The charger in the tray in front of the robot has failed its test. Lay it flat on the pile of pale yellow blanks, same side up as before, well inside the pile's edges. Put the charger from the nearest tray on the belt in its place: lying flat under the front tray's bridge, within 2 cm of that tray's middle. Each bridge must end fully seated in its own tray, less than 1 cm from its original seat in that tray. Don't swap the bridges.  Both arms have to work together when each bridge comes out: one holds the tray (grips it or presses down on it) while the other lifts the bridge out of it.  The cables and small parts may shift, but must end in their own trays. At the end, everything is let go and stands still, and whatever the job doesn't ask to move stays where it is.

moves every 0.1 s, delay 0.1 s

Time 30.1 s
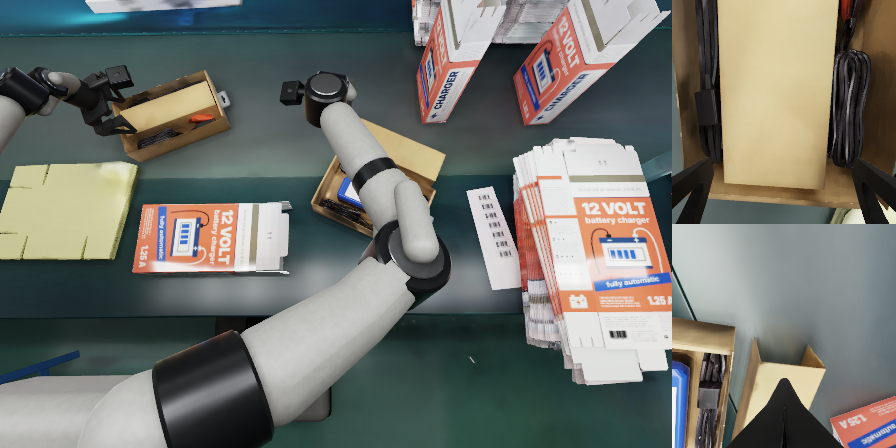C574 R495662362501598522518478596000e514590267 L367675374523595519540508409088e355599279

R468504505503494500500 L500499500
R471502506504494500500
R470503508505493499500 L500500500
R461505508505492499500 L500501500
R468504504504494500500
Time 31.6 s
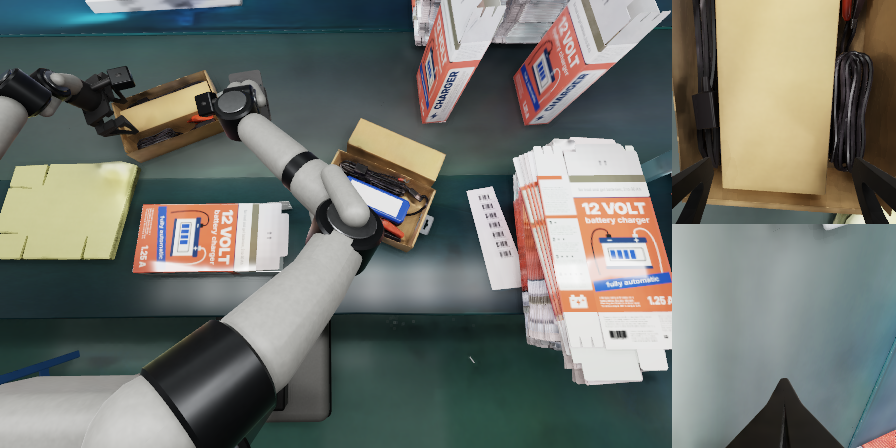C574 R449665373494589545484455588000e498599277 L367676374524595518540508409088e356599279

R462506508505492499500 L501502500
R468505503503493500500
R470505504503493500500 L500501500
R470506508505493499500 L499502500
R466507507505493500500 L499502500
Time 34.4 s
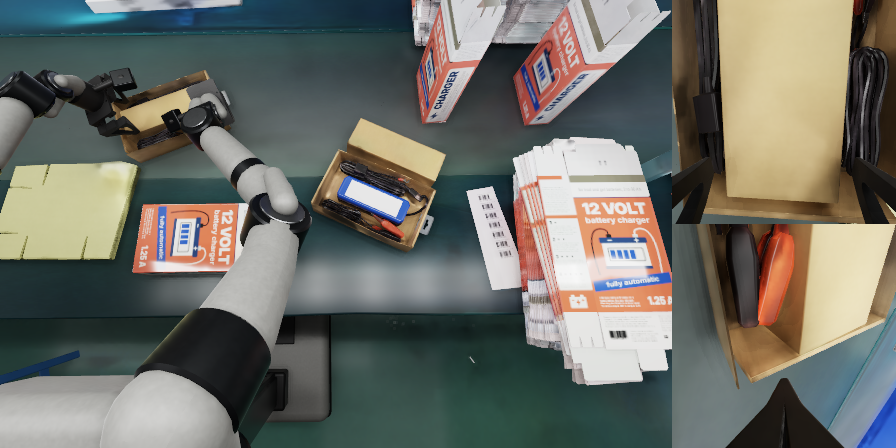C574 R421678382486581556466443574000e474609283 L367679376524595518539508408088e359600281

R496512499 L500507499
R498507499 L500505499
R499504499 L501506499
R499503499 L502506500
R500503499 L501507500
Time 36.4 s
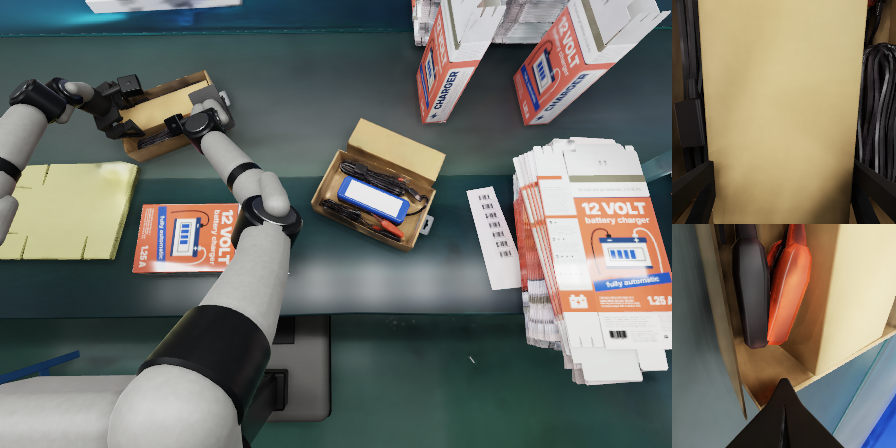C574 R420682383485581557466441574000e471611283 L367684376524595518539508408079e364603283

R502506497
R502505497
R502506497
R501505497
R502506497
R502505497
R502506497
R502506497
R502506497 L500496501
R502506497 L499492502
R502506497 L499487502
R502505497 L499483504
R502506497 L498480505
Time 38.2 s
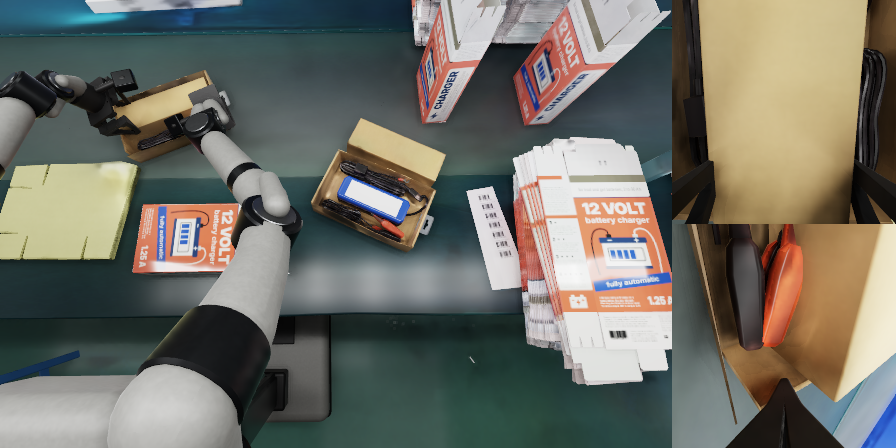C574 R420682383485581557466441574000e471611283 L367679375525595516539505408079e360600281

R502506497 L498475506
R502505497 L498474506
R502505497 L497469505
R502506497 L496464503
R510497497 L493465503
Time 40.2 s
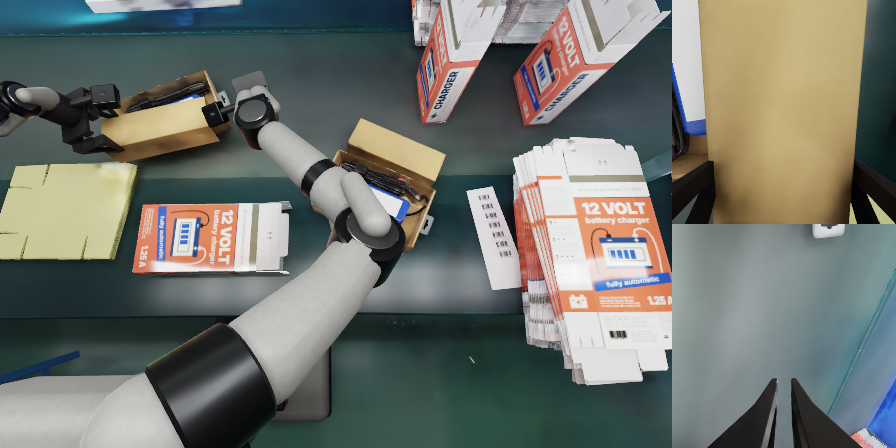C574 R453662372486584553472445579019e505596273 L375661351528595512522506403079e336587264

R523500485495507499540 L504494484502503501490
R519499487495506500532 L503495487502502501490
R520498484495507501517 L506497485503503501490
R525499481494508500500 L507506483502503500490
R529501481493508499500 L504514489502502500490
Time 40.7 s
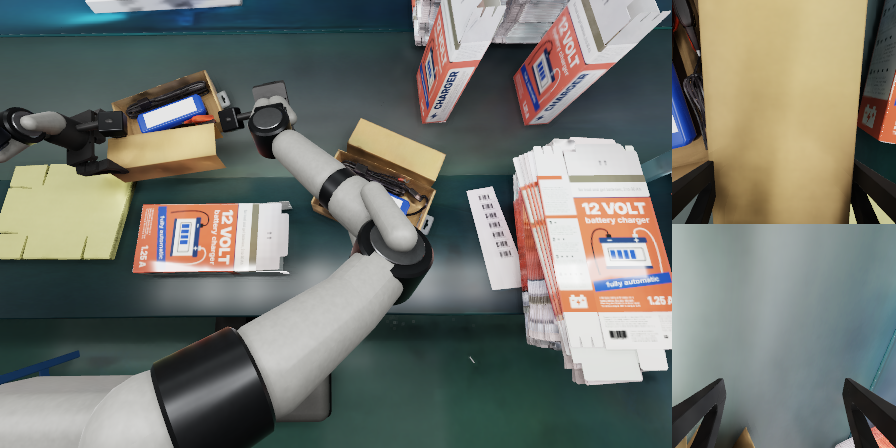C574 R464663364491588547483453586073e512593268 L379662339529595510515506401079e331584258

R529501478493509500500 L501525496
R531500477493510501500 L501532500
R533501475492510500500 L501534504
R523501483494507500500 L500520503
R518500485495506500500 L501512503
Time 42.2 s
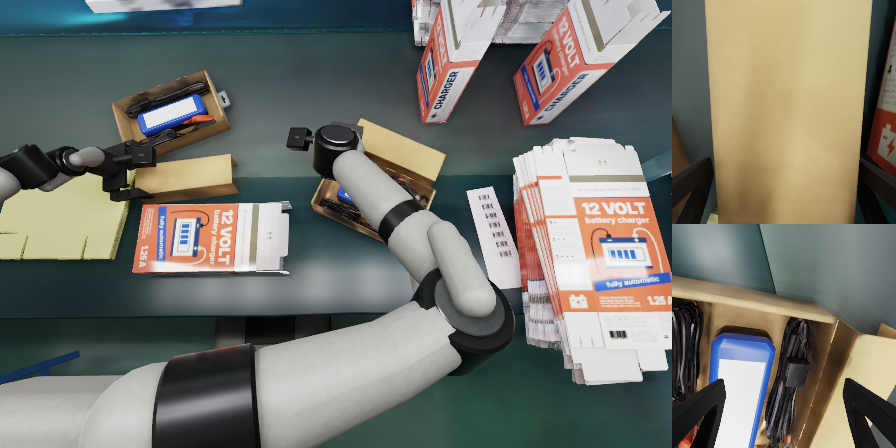C574 R501667336501598518523482596073e525581252 L381685335530595509512505401088e333595259

R517500483494506502500 L497490505
R524502479493508501500 L498484504
R525503480494509501500 L497479505
R523507480493508501500 L499470508
R525510480493508500500 L499467508
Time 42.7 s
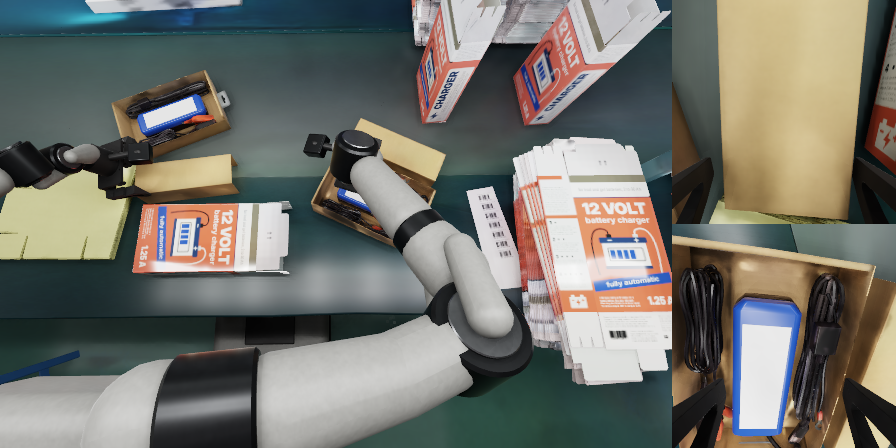C574 R508668329500600510533491594073e526579248 L380681335529595510513506401088e333593259

R520513484495507500500 L498466518
R516516486496506501500 L497468528
R511513490497505501500 L497475527
R507506495498503500500 L499481524
R503501500 L499483526502499500500
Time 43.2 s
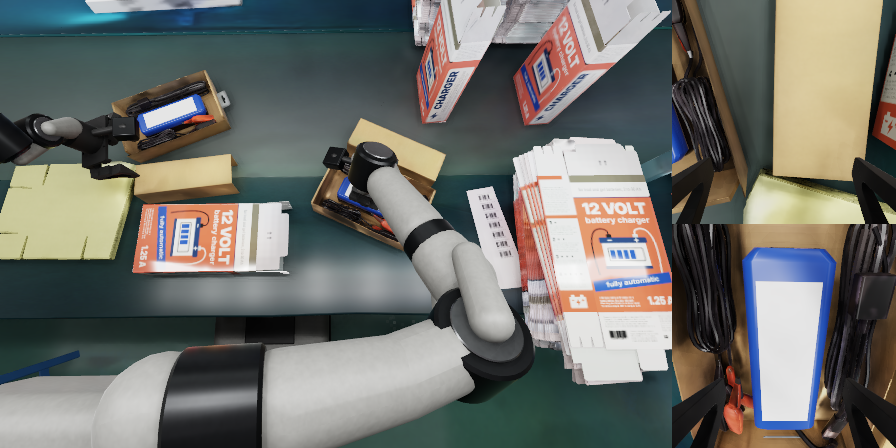C574 R516675322500600501542499591073e527580247 L379669343529595509514505401088e334589261

R502500501 L499486530503498499500
R501501500 L500487533504497499500
R500502500 L500494535504494498486
R499502501 L500499538504493497486
R499503501 L500500540505492497492
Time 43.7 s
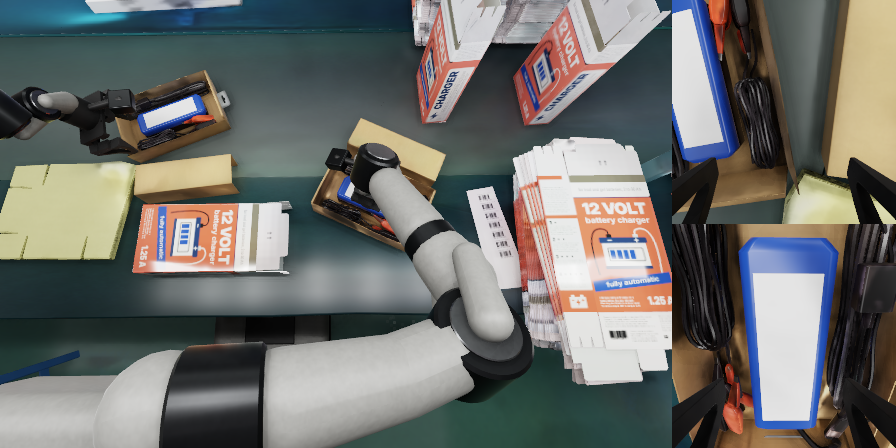C574 R517677321500600501543499590073e527581247 L378666358530594515521509403078e340592268

R499502501 L502505532503493497500
R500502501 L503505529503495497500
R500502501 L502506528503495498500
R500502501 L502507526503495498500
L504504516502498498500
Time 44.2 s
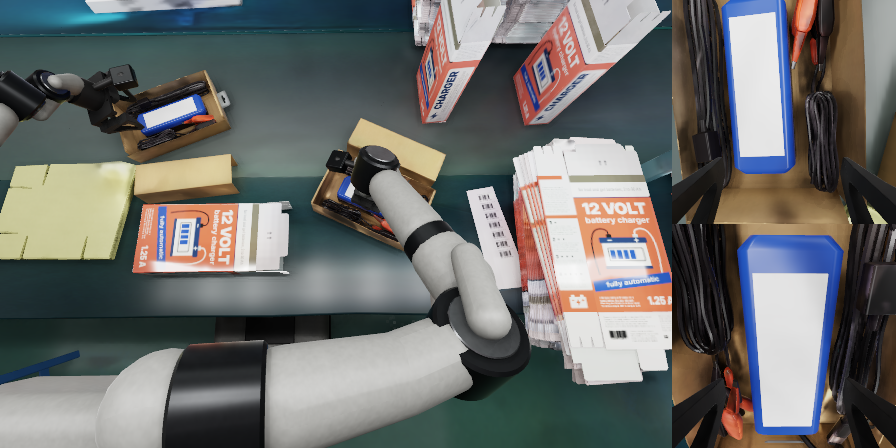C574 R517678321500600501543499590073e527582247 L376670373532592523533512407074e349599275

R499500502 L504506511502499499500
R499500502 L501507512502498500500
L500508512502497500500
L503506510
R500499502 L503503508
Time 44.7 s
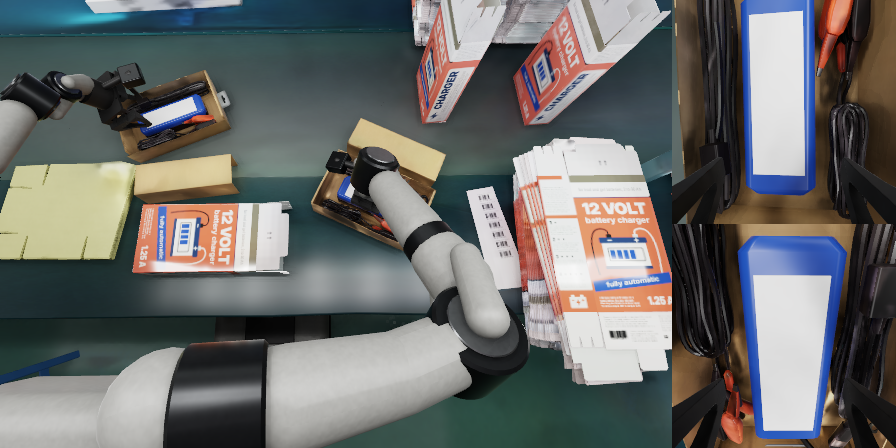C574 R517679321500600501543499590073e527582247 L377675378532591525537512408074e356602279

R500500502 L501502505
L500502504
L499502504
R500501500 L499501505
L500500505502499499500
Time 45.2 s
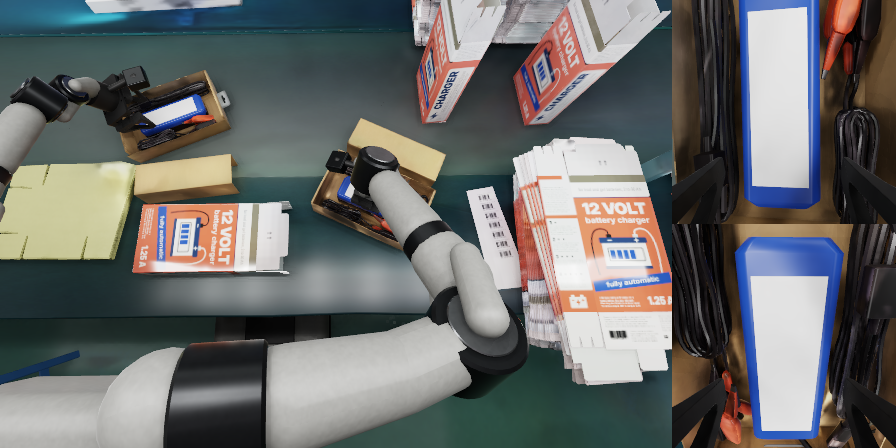C574 R517679321500600501543499590073e527582247 L377679378533591526537513408074e359603280

L501500504
L500499504
L500497504
L500495504
L500495504
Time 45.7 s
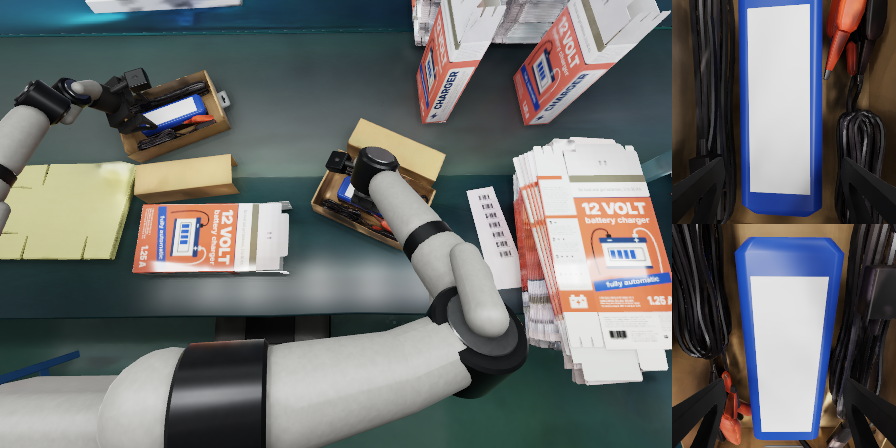C574 R517679321500600501543499590073e527582247 L377680379534591526538512408074e360604280

L500495504
L500494504
L500495504
L499497502
L500497502
L500498501
L500498501
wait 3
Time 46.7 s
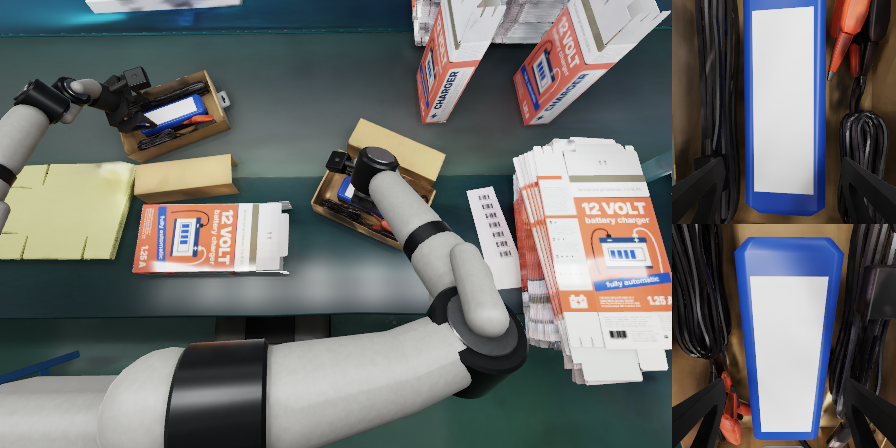C574 R517679321500600501543499590073e527583247 L377680379533590527538513408074e360604281

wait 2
R503506500499501500500 L500504500
R505512500498501501500 L500508501499500501500
R503514499 L501511500
R499512498 L503512498
R498510499 L503511499
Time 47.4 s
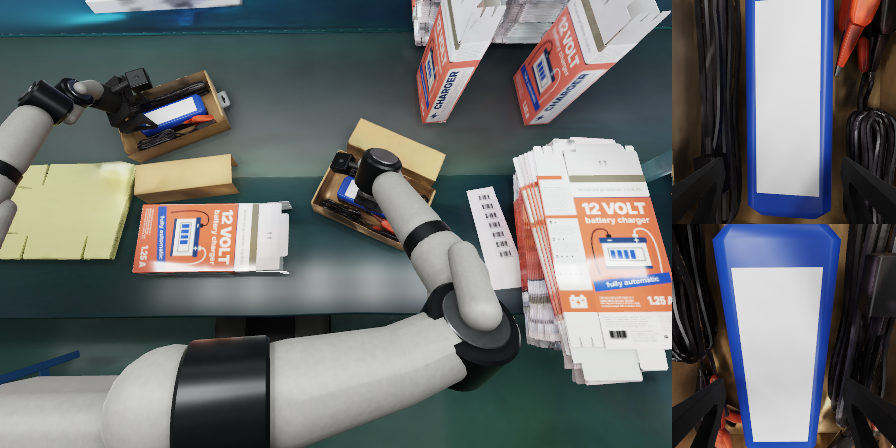C574 R519683322500600500544500590073e527585248 L376681380532591527538514409074e362604282

R499509499 L502513498
R500507499 L502513496
R499505500 L503511496
R499505500 L503511496
R500505500 L503513495
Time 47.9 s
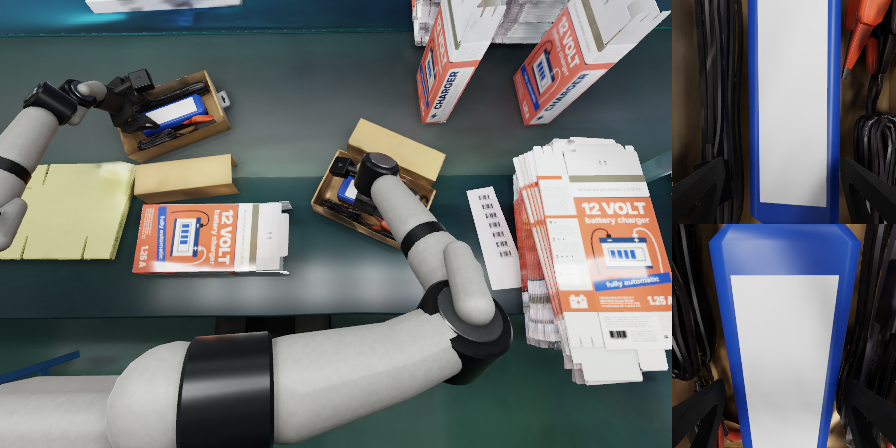C574 R518687321499600500543501590073e527587249 L376683381532591528538515409074e365605283

R500504500 L503514495
R500503500 L502515495
R500503501 L502516494
R500502500500500500478 L502516493498500500477
R500501500500500500478 L502515493498500500477
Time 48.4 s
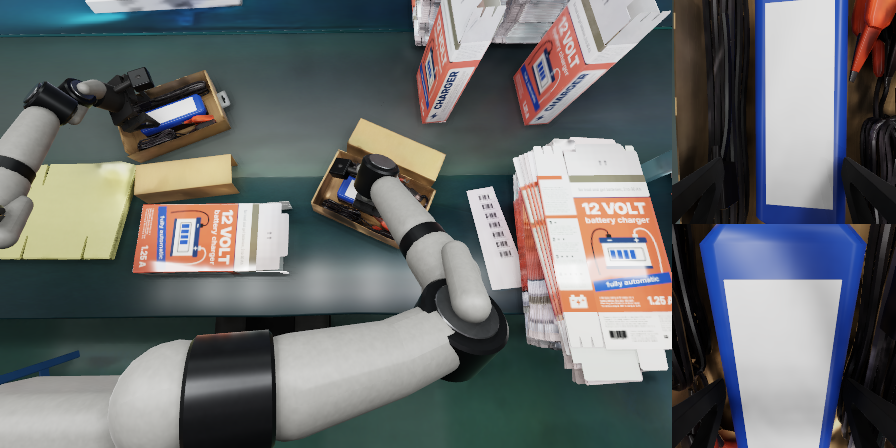C574 R518689321499600500543501590068e526588250 L376683382532590529538515409069e366606283

R500500500500500500488 L500500500500500500500
R500500500500500500488 L500500500500500500513
R500500500500500500488 L499500500500500500513
L500503498499500500508
L501503498
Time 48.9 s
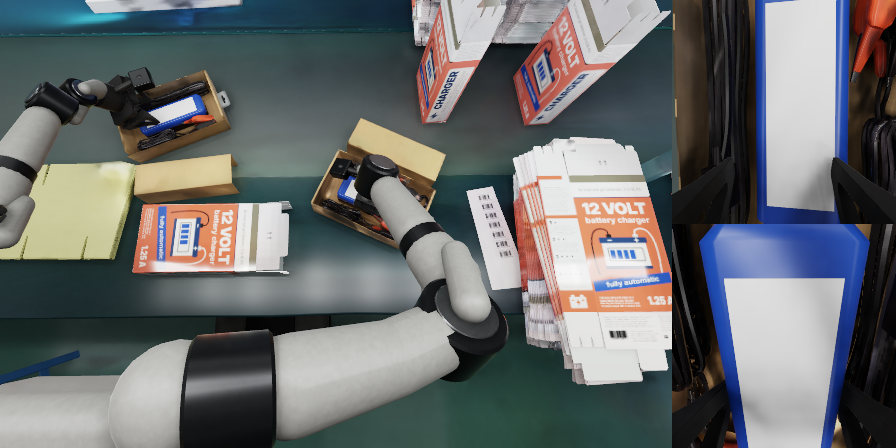C574 R518689321499600499543501590064e526589250 L376683383532590529538516409062e367606283

L500502498
L501502498
L501502498
L501502499
L500502499500500500511
L501502499500500500511
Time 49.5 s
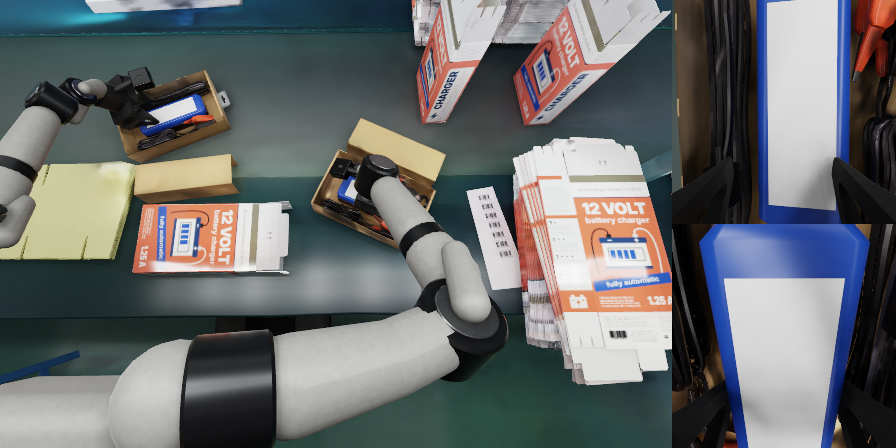C574 R518689321499600499543501590064e526589250 L376683383532590529538516409065e367606283

L500502499500500500507
L500502499
hold
L499502499
L500495498
L500489499
L498476500
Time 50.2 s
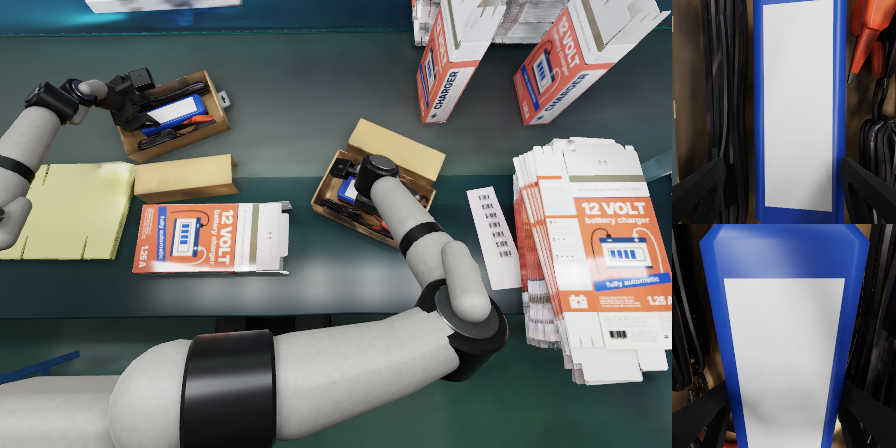C574 R518689321499600499543501590064e526589250 L377683382532590528538515409073e365605283

L498464502
L497472502501500500500
L496488500500499500500
L499500497
L500505497
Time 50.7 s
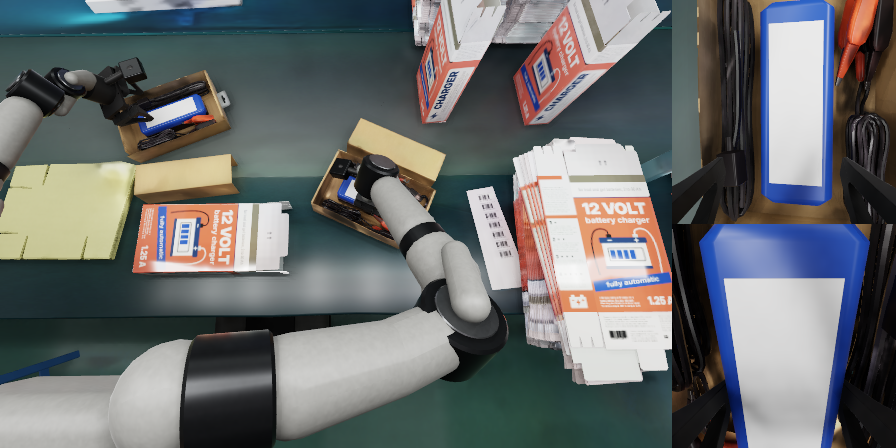C574 R518689321499600499543501590064e526589250 L377675381532591528538515409073e360602281

L501503500
L501503501
L501503502
L501504502
L500502503
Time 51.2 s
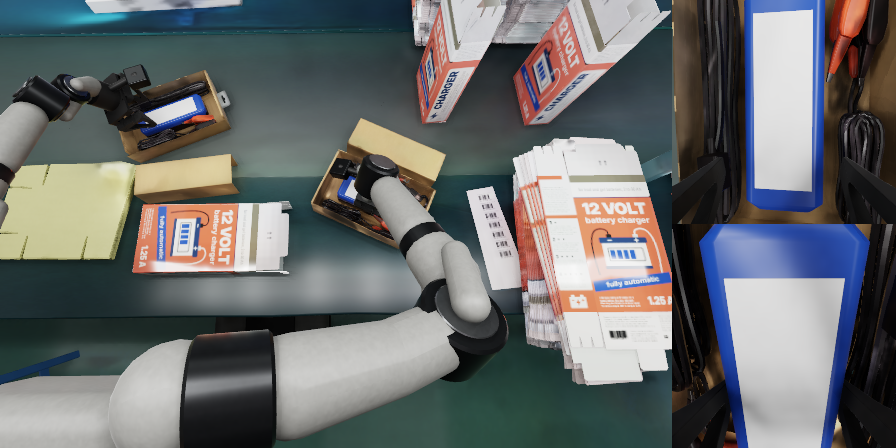C574 R518689321499600499543501590064e526589250 L377679379532591526538513409073e360603281

L500499503
L501497503
L500497503
L500497503
L501497503
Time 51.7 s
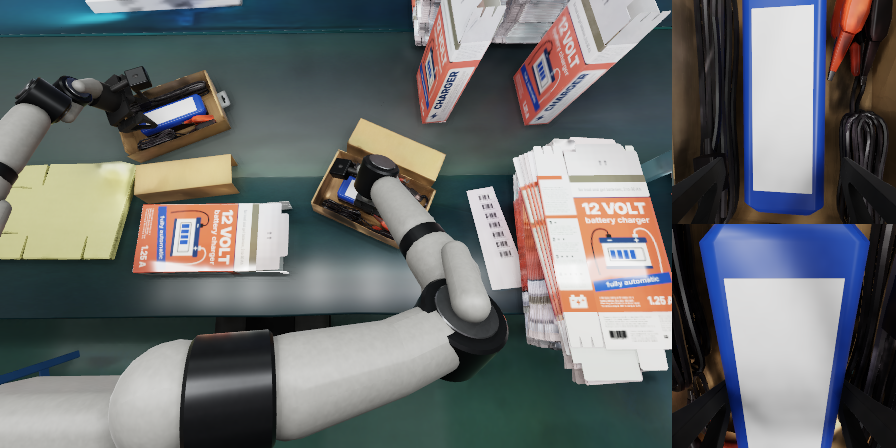C574 R518689321499600499543501590064e526589250 L377680379532591526538513409073e360604281

L500497502
L500498501
L500498501
L500498501
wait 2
L499505500
L499509499
L500511499
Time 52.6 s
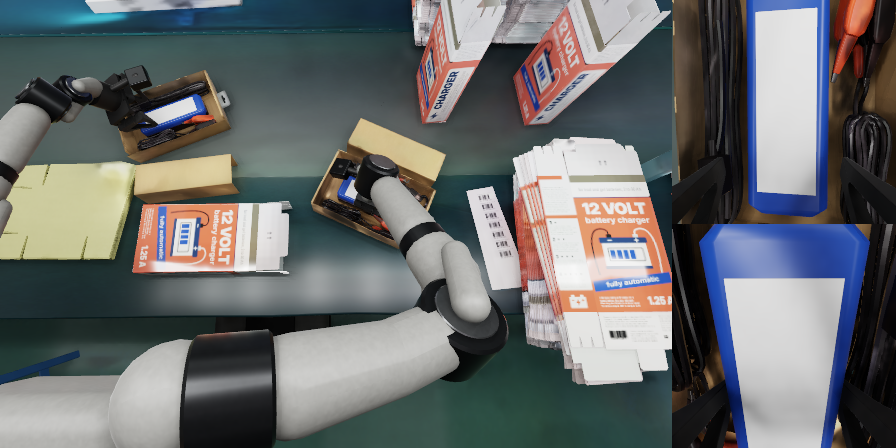C574 R518689321499600499543501590064e526589250 L377680380532591527538514409073e361604281

L501514498
L501514498
L502512499
L502508499
L502507498
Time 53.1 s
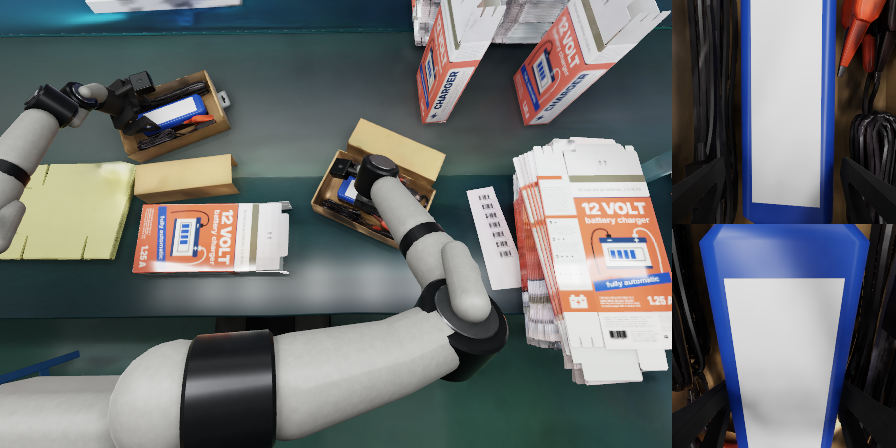C574 R518689321499600499543501590064e526589250 L377684380532591528539514409073e364606282

L502508498
L501509498
L501508498
L501506499
L501505500
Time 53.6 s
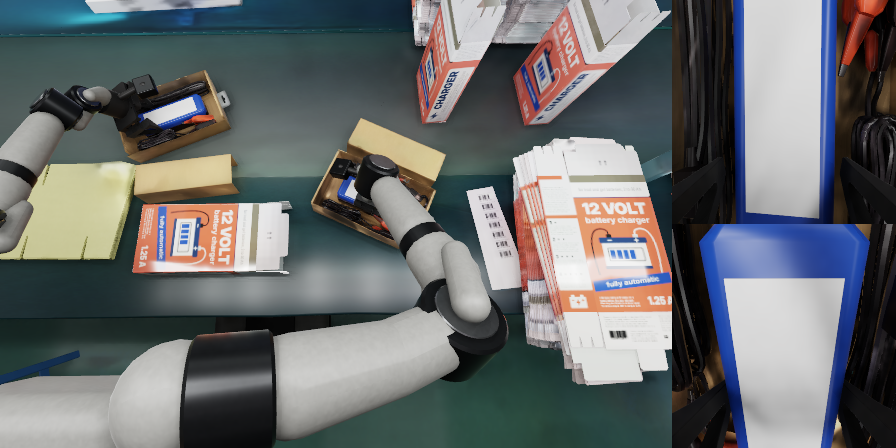C574 R518689321499600499543501590064e526589250 L377687380532591528539514409073e366607283

L501504499499501499478
L502504498498501499478
L502504498499500499488
L502504498499500500488
L501503498499500500488
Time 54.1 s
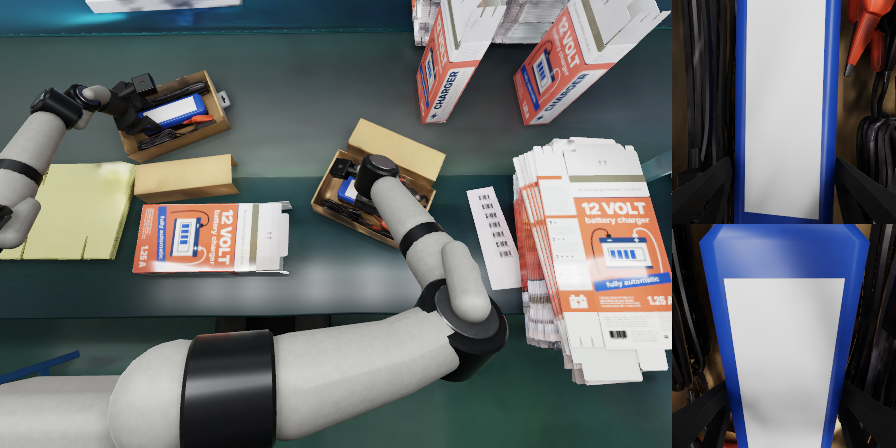C574 R518689321499600500543501590064e526589250 L376687381533590528538514409065e367607283

L502504497
L501504498
L501503498
L502503498
L499503498
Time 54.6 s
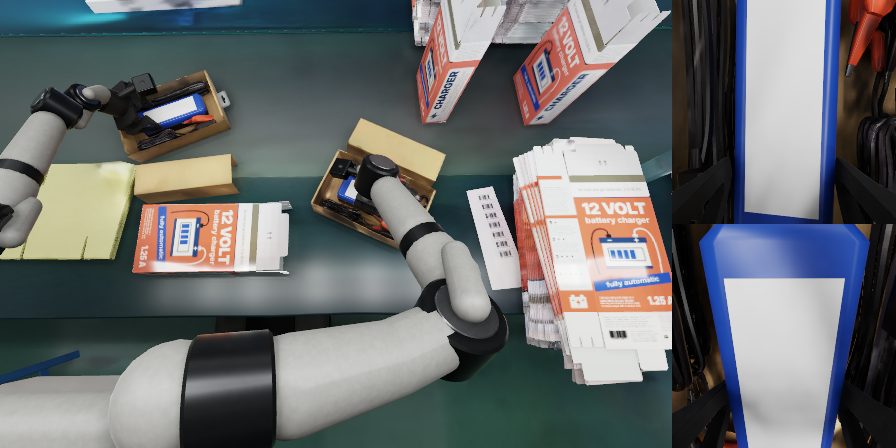C574 R518689321499600500543501590064e526589250 L376687381533591527538514409065e368607283

L500503498
L500503498
L501503498
L500502498
L499502498
R500491500 L499496501
R500482500 L498489503
